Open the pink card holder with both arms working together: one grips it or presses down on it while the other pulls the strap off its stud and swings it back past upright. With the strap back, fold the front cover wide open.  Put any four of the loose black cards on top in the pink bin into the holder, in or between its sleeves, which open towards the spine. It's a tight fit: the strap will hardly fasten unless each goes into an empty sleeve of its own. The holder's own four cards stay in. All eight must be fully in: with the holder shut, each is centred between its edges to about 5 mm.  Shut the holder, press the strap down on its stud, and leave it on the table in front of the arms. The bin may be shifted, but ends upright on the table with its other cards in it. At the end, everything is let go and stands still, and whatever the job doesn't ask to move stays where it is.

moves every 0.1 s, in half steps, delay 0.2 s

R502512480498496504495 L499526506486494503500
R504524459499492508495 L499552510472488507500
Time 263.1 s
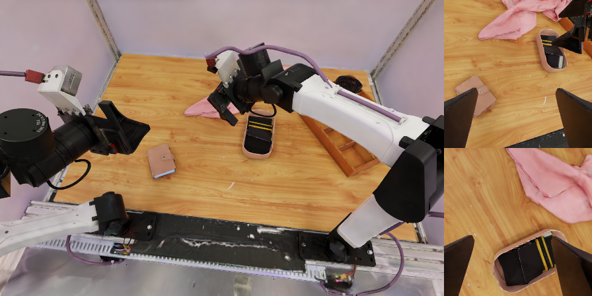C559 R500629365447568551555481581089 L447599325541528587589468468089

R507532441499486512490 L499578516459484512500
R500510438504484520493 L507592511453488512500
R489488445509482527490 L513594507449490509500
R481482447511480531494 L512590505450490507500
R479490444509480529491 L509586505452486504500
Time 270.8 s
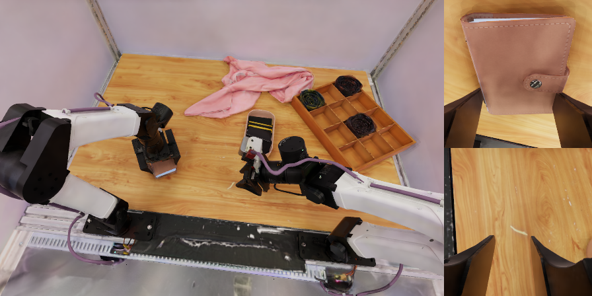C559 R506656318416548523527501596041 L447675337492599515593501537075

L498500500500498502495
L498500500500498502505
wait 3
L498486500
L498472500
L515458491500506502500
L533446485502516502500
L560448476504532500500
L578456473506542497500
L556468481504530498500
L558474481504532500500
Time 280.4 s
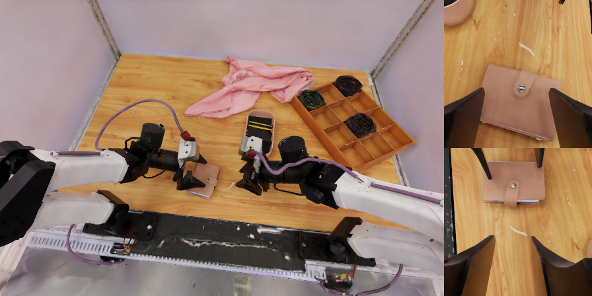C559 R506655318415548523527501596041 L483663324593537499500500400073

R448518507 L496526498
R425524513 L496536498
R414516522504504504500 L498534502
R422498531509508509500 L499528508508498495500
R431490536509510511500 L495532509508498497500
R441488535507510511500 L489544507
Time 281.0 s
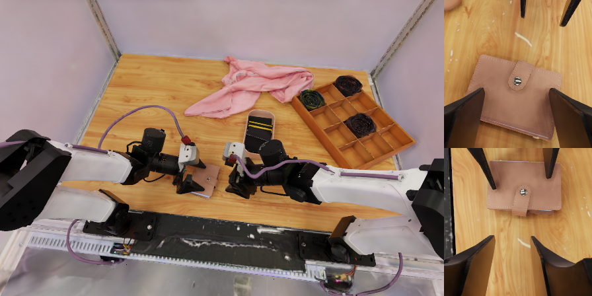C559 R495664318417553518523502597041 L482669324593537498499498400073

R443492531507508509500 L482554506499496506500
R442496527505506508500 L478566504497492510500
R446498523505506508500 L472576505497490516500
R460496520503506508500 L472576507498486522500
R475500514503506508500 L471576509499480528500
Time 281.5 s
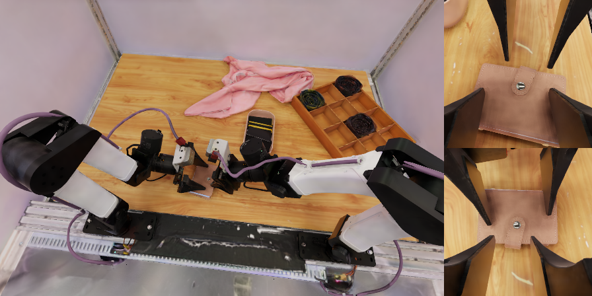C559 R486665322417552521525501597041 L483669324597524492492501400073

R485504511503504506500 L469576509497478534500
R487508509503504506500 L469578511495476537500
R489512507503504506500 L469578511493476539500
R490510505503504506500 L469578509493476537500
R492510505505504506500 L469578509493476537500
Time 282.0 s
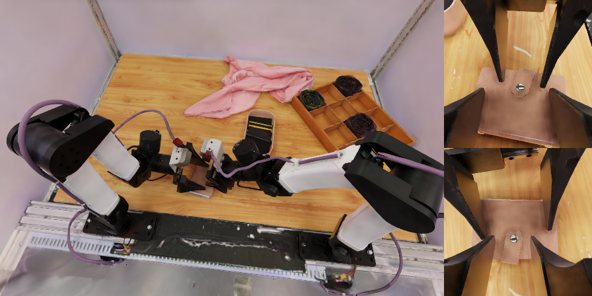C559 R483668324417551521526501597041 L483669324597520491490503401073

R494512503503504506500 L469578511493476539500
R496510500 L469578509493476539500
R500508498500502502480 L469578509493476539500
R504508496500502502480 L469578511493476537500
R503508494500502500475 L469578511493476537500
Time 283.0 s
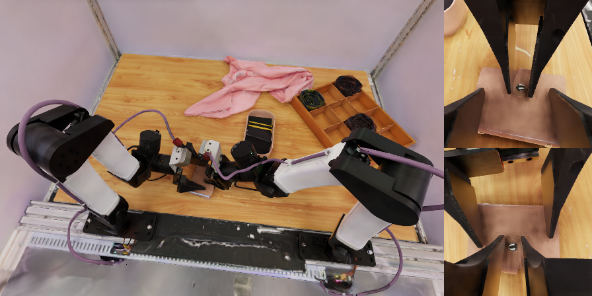C559 R481669324415549522525501597019 L483669324597520491490503401073

R506506499 L469578509493476539500
R506508499 L469578511493476539500
R506508499 L469578511493476537500
R504506500 L469578511493476537500
R504508500 L469578511493476539500
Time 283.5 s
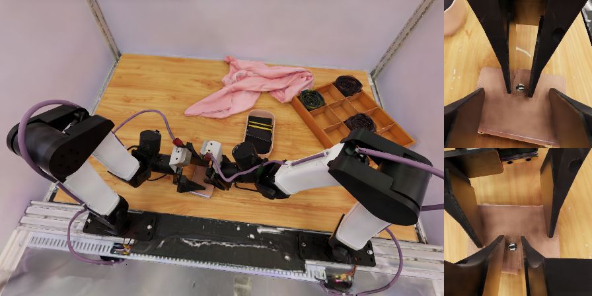C559 R481669324415547523526500597019 L483669324597520491490503401073

R504506500 L469578509493476539500
R504506500 L469578509493476537500
R504506500 L469578511493476537500
R504506500 L469578509493476539500
R504506500 L469578509493476539500
R504506500 L469578509493476537500
R504506500 L469578511493476537500
R502486500503500508490 L469578511493474539500
R500466500506500520490 L469578509493476539500
R498448500507500528490 L469578509493476537500
R494432501509498531490 L469580511493474537500
R494424499507496528490 L467580509491474537500
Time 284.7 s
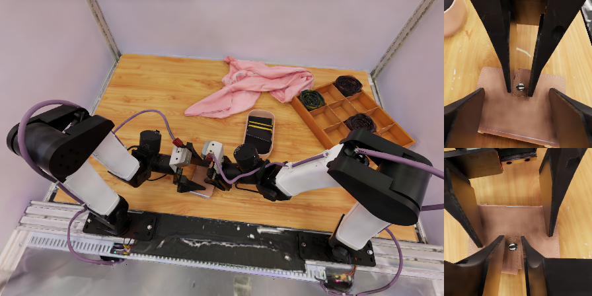C559 R482669324414544525528500596019 L483668324597520490489504401073

R496414496506494526490 L468580507491474539500
R503412494504494524490 L467580507489474539500
R511414491504494524490 L467580507489474539500
R521428488504492520490 L465580509489474539500
R529442485501492516490 L467580507489474539500
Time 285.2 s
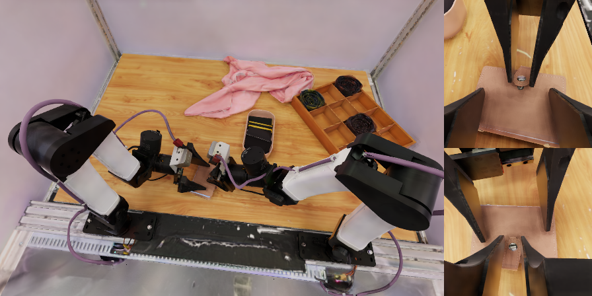C559 R485665323413540528530499595019 L484668324597520490489505401073

R529458485501492512490 L467580507489474539500
R527470486501492510490 L467580507489474539500
R523478488501492508490 L465580507489474539500
R515480491501490506490 L465580507489474539500
R513486491500490504490 L465582507489474539500
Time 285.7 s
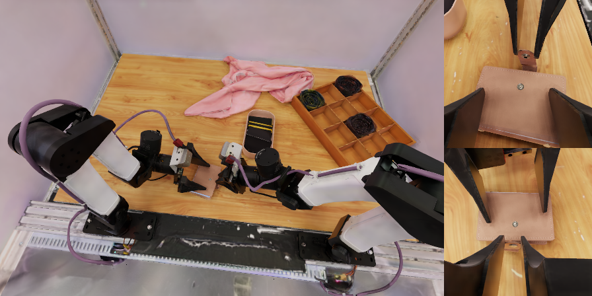C559 R492663321412539528530500595019 L484668324597520490489505401073

R511490491502492504490 L465582507489474539500
R513494491502492502490 L467582507489474539500
R515498491500492500490 L465582507489474539500
R515502491500492498490 L465582507489474539500
R515504491500492498490 L465580509489474539500
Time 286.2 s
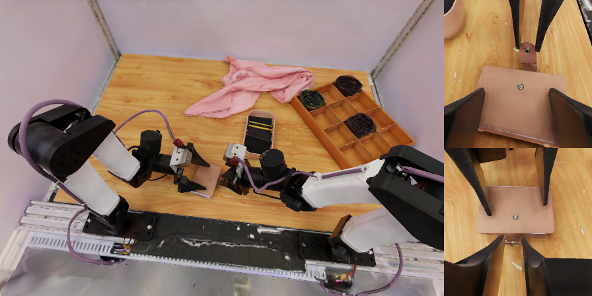C559 R494664320412538527530500596019 L484668324597520490489505401073

R515504491500492498490 L465582507489474539500
R513504491500494498490 L465582507489474539500
R513504491498494498490 L465582507489474539500
R511504493498494496490 L465582507489474539500
R511502493498494496490 L465582507489474539500
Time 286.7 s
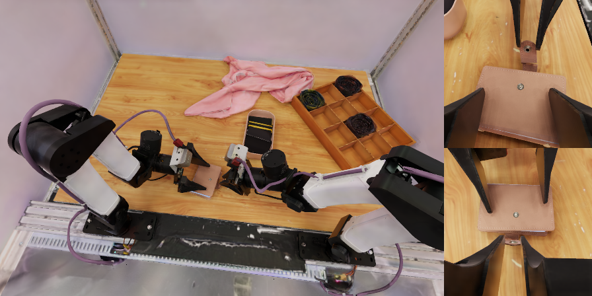C559 R494664320411538527529500596019 L484668324597520490489505401073

R511502493498494496490 L465582507489474539500
R509502493498494498490 L465582507489474539500
R505502493 L465582507489474539500
R504500496 L465582507489474539500
R504500496 L465582507489474539500
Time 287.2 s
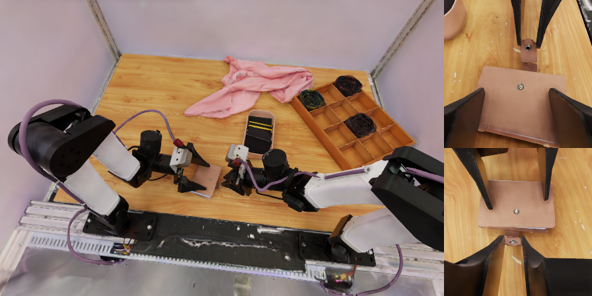C559 R495664320411539525528500596019 L484668324597520490489505401073

R504500496 L465582507489474539500
R502500496 L465582507489474539500
R502498496 L465582507489474539500
R502498496 L465582507489474539500
R507508493 L465582507489474539500
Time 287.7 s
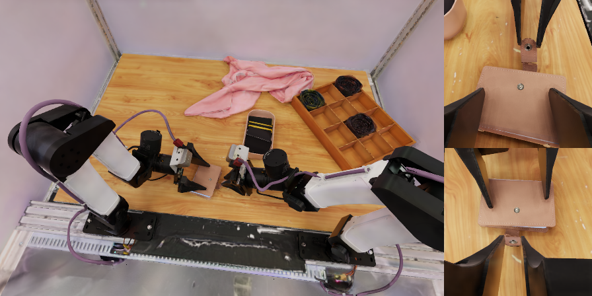C559 R496665320411539525527500596019 L484668324597520490489505401073

R513516491 L465582507489474539500
R513516491500498500514 L465582507489474539500
R509512493 L465582507489474539500
R504508496 L465582507489474539500
R492496499500496502488 L465582507489474539500
R486492501502496504486 L465582507489474539500
R486490501502496504490 L465582509489474539500
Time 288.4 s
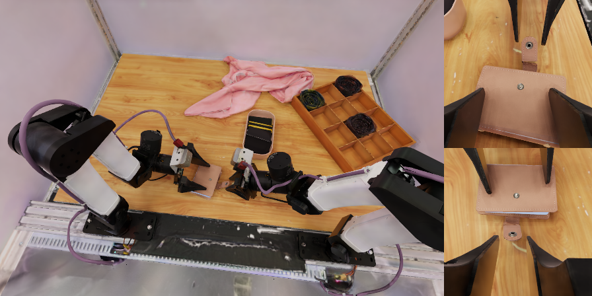C559 R499668319412541525528501596029 L484668324597520490488505401073

R486490501 L465582509489474539500
R486490501 L465582509489474539500
R488490503 L465582509489474539500
R488492505502498504518 L465582509489474539500
R490492505502498502518 L465582509489474539500
R492494503500498502513 L465582509489474539500
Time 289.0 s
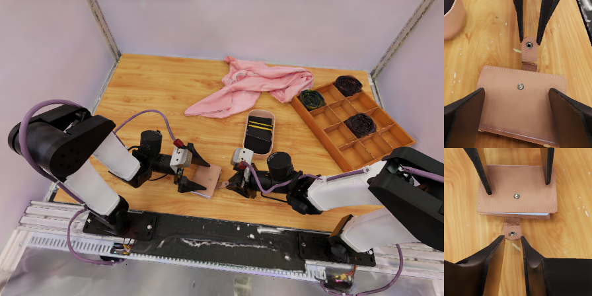C559 R499667319412540525528501596023 L484668324597520490488505401073

R492490503 L465582509489474539500
R496490502 L465582509489474539500
R498494502 L465582509489474539500
R498494502 L465582509489474539500
R496474502 L470560507489474539500
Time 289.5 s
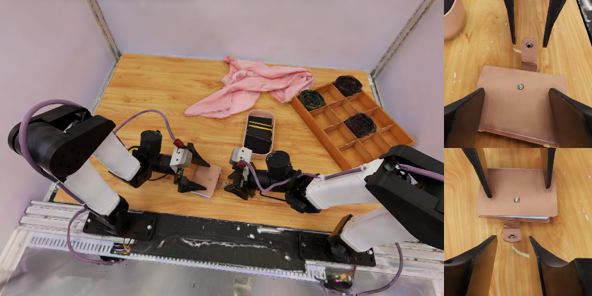C559 R498667319411540524527501596036 L484668324597520490488505401073

R496454502 L474540504489474539500
R491460487502502500487 L480522504489474539500
R487480471500504498487 L486502501489478533500
R488516457495506492478 L470482505488484525492
R494536458491510489486 L457460514489490517492
R506534477491514491490 L463464513491494513490
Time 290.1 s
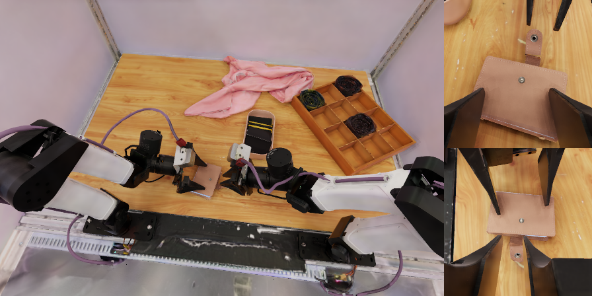C559 R493658316409535522523497597020 L482667324595532498497503400071

R513540491491514491500 L445484513489490511484
R518546500491514493500 L432506500485488511484
R518552500493512493500 L414508506487482509484
R516542499493510495500 L440494503493490507490
R514534499496510498500 L444486505496494504484
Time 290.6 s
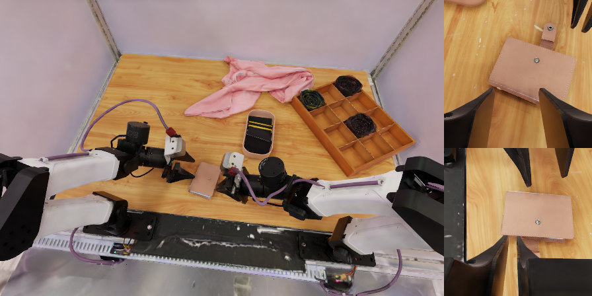C559 R491662313410538523525499597011 L470664330592539511511500401047

R510530499498508500500 L440486505496494502484
R510536499498508500500 L427488513496486502484
R512534497498508498500 L444490503496492500490
R512526499498508498490 L459490494496498500484
R510518499498508500490 L467488493496500498486
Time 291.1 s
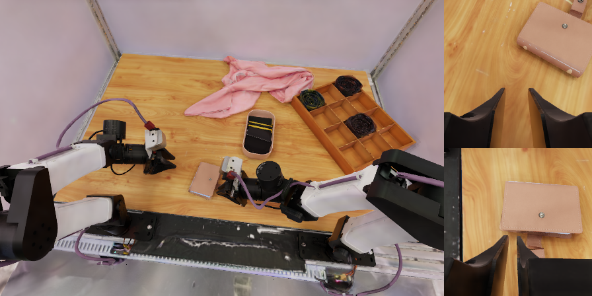C559 R491667312411539524525499597011 L456664335588542523525501403023

R510520499498508500495 L468486499498498498488
R514526499496508498500 L474484500498498496493
R514524497496508498500 L482484498498498496495
R516522499496508498500 L486482497
R516520499498508498500 L488482499498498496500
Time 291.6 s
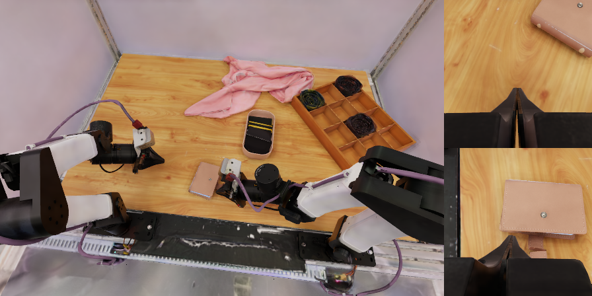C559 R490668312411538524525499597000 L448664336586544526529502404000

R516520499496508496500 L490482501
R516522497496508496500 L490484501497498494500
R516522497496508496500 L490484501495498494500
R516522497496508496500 L494484501495500494500
R518520496496506496500 L502482498497502494500
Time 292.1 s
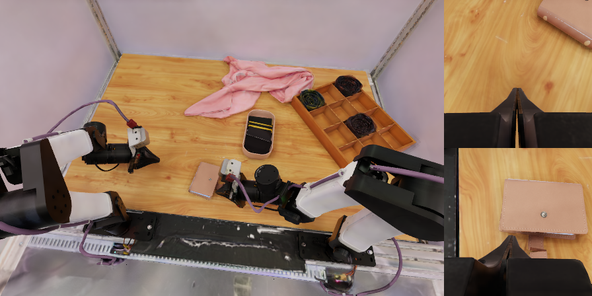C559 R490669312411538524526499597000 L445664337584545529531502405000

R518518498496506496500 L506482497497502494500
R518516498496506496500 L506484495495500494500
R516516499496506496500 L506484495495500494500
R510510501498506498500 L506484495495500494500
R504504504 L506484497497500494500
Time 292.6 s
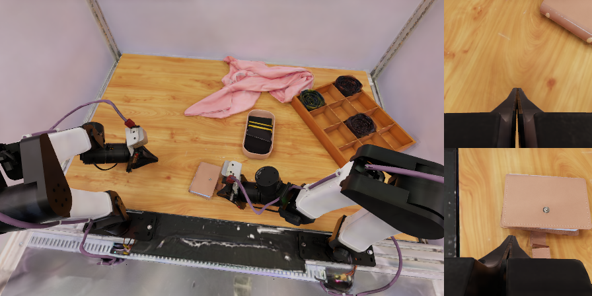C559 R492671311411539524527500596000 L444664337585545529531502405000

L504486500
L504492500
L502494500
hold
hold
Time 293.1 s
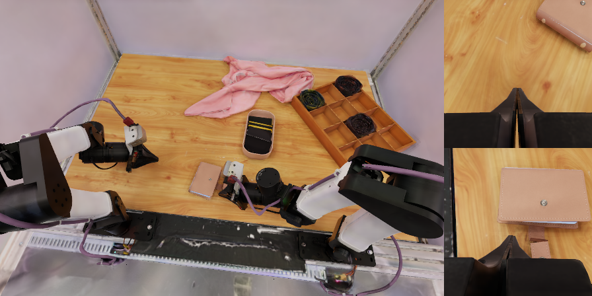C559 R492671312412539527529500596000 L445662337586543528531500405000

hold
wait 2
R492508501
R486518503
R476518506
R467510511
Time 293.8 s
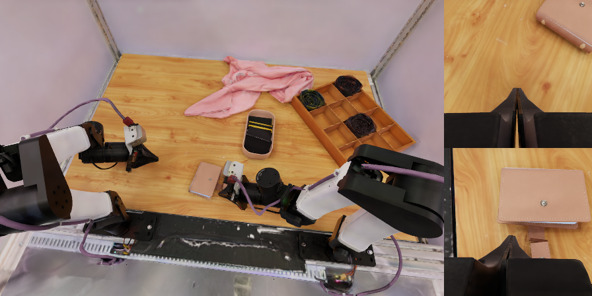C559 R492673312412540526529500596000 L445662337586543528531500405000

R461490514503500506500
R465492513
R475490508
R481490508
R484482505
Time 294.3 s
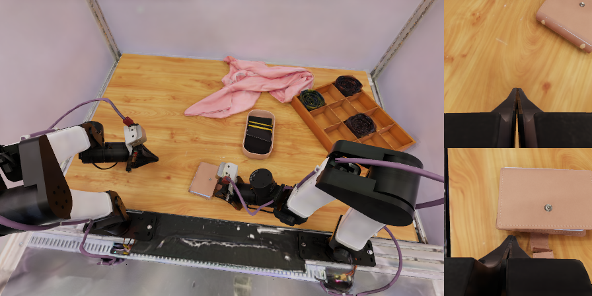C559 R489675313412540526529501596000 L445662337586543528531500405000

R484474505
R481464508
R475452510
R463442517
R460440522
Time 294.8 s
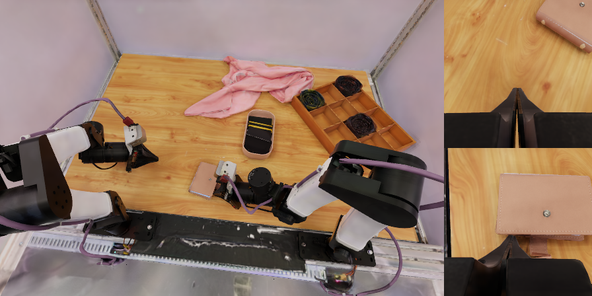C559 R487672314412539526529500596000 L445662337586543528531500405000

R449442533
R445446539
R436462544
R432478548497500494500
R451502533495498490500
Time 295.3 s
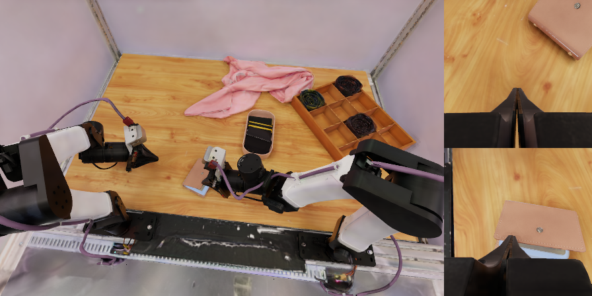C559 R477660320410535527529499596000 L445662337586543528531501405000

R453526530495498488500
R449534531495498490500
R450526529497498494500
R450528527
R460524522
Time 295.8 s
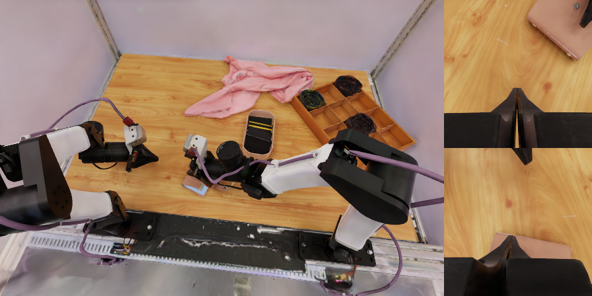C559 R466663327412539526529500596000 L445662337586543528531501405000

R456524524
R462516524
R466508519
R469500517505500506500
R471498517505500506500
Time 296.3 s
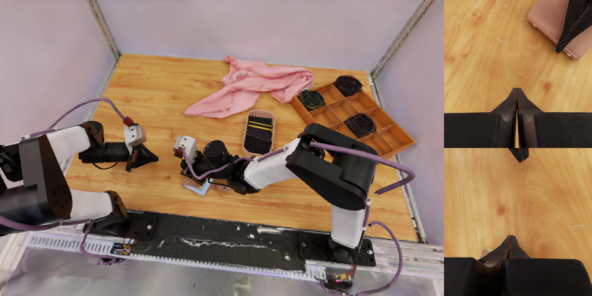C559 R461671330413542525529501596000 L445662337586543528531501405000

R473498514505500506500
R473496512505500506500
R477498510505500506500
R479500510
R481504508
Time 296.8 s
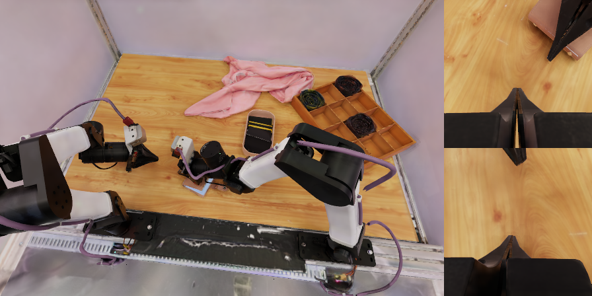C559 R459673331412541526529501596000 L445662337586543528531501405000

R482504506
R484502503
R488502501
R490502501
R490502501
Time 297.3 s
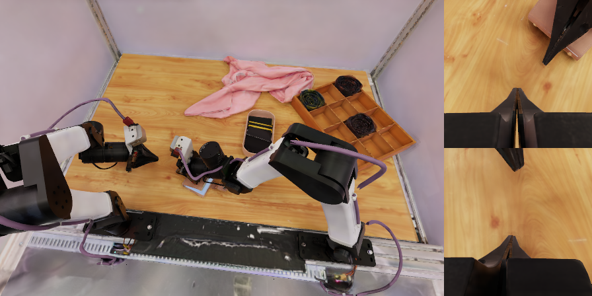C559 R457673332412539526529500596000 L445662337586543528531501405000

R490500501
R492500501
R496500500
hold
hold
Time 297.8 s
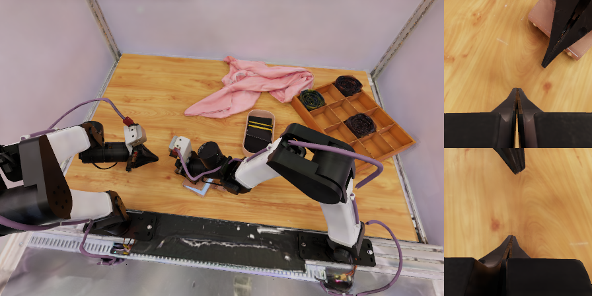C559 R456673332412539526529500596000 L445662337586543528531501405000

hold
hold
hold
hold
hold
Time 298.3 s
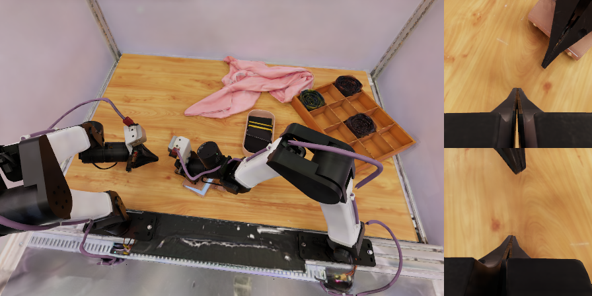C559 R456674332412539526529500596000 L445662337586543528531501405000

R508468497
R514438495
R539410486
R558382481
R582406470
R595452463
R601500461495498492500
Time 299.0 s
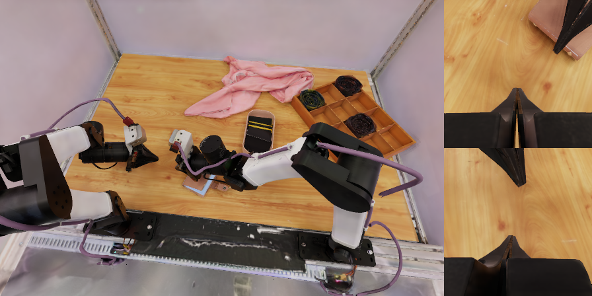C559 R461657329411536527529500596000 L445662337586543528531501405000

R605522458495498490500
R600510457497496494500
R593494457
R583498458
R571512459
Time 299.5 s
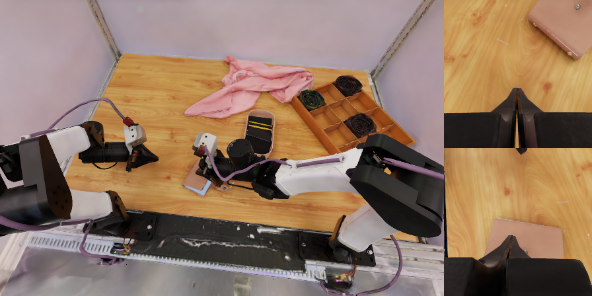C559 R479657323413540528530501595000 L445662337586543528531501405000

R565528460
R551526465
R536508477502496504500
R521502486505496508500
R513504491505496508500
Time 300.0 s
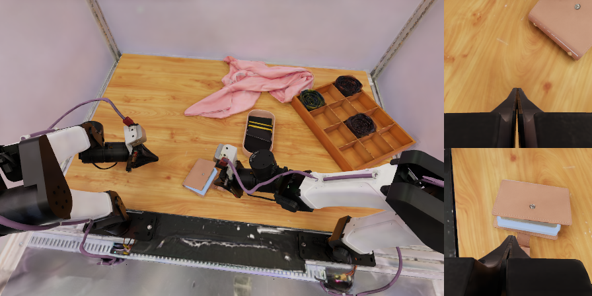C559 R490662316414543526530502595000 L445662337586543528531501405000

R511512491505496508500
R511516489505496506500
R509520489502496504500
R509520489502496504500
R509518489503496506500
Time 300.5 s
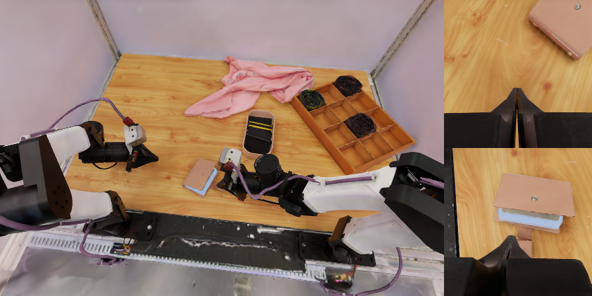C559 R491663316413541527530501595000 L445662337586543528531501405000

R509514489502496504500
R507506491502496504500
R503498494503496506500
R505498493503496506500
R505500491502496504500
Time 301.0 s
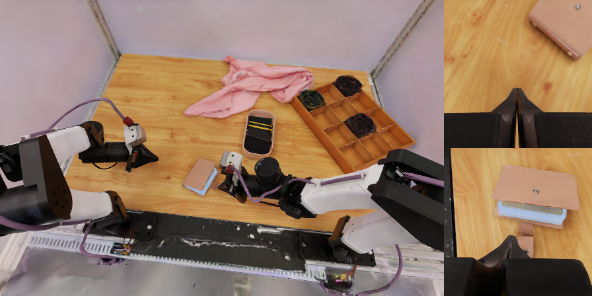C559 R492665315413541527530501595000 L445662337586543528531501405000

R507502491
R507504491
R504502496
hold
hold
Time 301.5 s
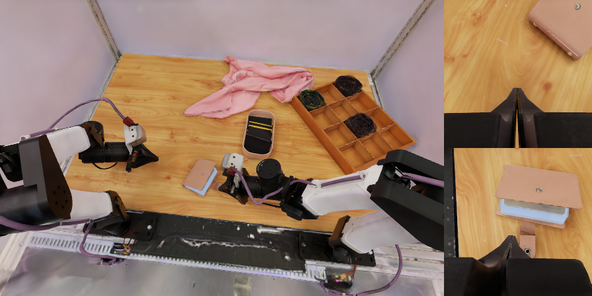C559 R492666314412540526528501596000 L445662337586543528531501405000

hold
hold
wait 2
R492514527
R483524554500504500500
R478524562
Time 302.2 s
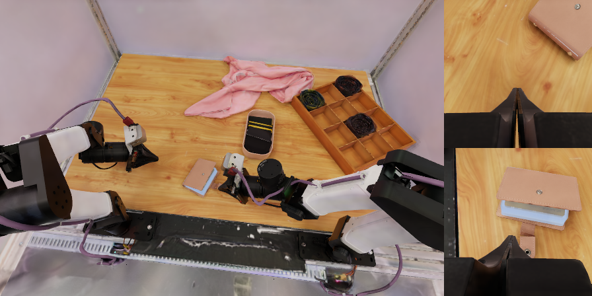C559 R492666315412539525528500596000 L445662337586543528531501405000

R450502565505502506500
R427478561509498511500
R417472560509498509500
R419480556505498506500
R431474540
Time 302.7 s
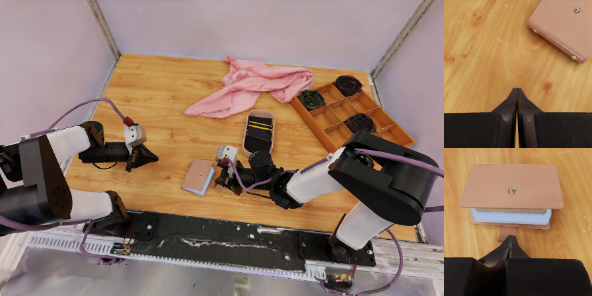C559 R486671326413541527530501595000 L445662337586543528531501405000

R443472531
R448470527
R448472523
R440480524495500494500
R434490522495500494500
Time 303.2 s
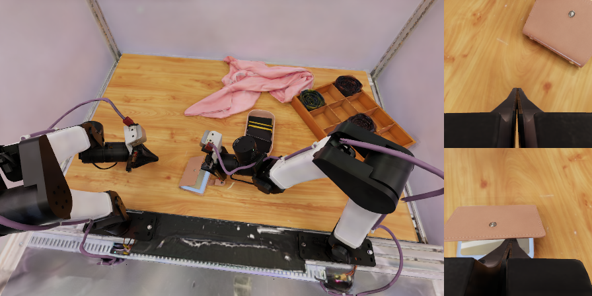C559 R476665334411536528530499595000 L445662337586543528531501405000

R432508522495502492500
R432520522493504493500
R451520514495504494500
R459522514495504494500
R465522511496506496500
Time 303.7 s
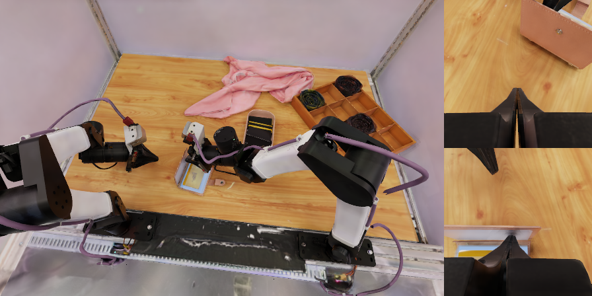C559 R464665338411538526528499596000 L445662337586543528531501405000

R459520514496506498500
R463514509
R468510507
R472504507
R473502509
